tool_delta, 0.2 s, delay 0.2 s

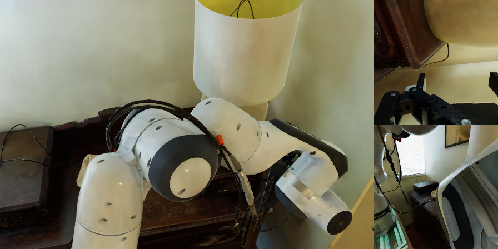R 289 817 704, -17 41 90, 18 -88 43, 88. Camera 1018, 0 68 73, 100 0 0

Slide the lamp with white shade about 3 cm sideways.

R498497501500500500501
